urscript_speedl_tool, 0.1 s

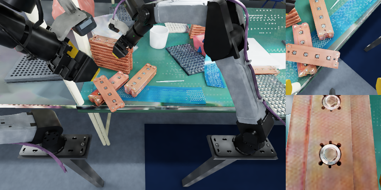R -91 373 588, -62 76 21, 33 1 95, 92. L -136 228 292, 48 75 44, 69 -1 -73, 81. Camera 498, 2 77 64, 100 -3 0

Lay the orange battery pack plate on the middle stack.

speedl(in_tool([0.014, -0.010, -0.092, 0.07, -0.04, 0.00]), a=5) # right
rq_move(0) # right
speedl(in_tool([0.010, -0.051, 0.071, 0.52, -0.19, -0.62]), a=5) # left
rq_move(33) # left
